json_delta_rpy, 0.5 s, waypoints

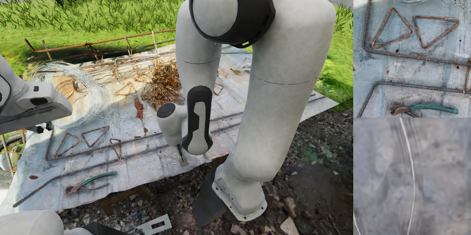R 198 -166 20, -11 -18 -98, 98 -17 -8, 8. L 309 259 289, 0 0 -100, 1 -100 0, 16. Camera -123 0 708, 58 -25 -77, -39 -92 1

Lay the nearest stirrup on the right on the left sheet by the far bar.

{"right": {"position": {"x": 15.4, "y": 14.4, "z": 43.0}, "grip": 0.13}, "left": {"position": {"x": 0.0, "y": 0.1, "z": -0.1}, "rotation": {"roll": 0.1, "pitch": -0.1, "yaw": 0.0}, "grip": 0.21}}
